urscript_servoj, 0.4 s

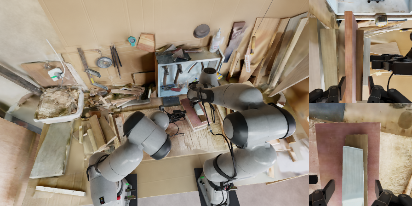R joints 2 -3 0 -140 0 136 -11, 472 -289 157, -1 0 -100, 22 -98 0, 75. L joints -76 40 39 -135 -149 90 63, 433 -188 123, 25 -97 -4, 3 -4 100, 44. Camera -153 49 1174, 55 -2 -83, -8 -100 -2
servoj([0.0327, -0.0502, 0.0034, -2.4430, 0.0068, 2.3713, -0.1945]) # right
rq_move(42) # right
servoj([-1.3198, 0.6915, 0.6807, -2.3579, -2.6055, 1.5734, 1.0912]) # left
rq_move(129) # left

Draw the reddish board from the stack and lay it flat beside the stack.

servoj([0.0339, 0.0102, 0.0045, -2.4680, 0.0069, 2.4680, -0.1923]) # right
rq_move(44) # right
servoj([-1.2468, 0.7562, 0.5924, -2.2305, -2.6180, 1.6150, 1.1041]) # left
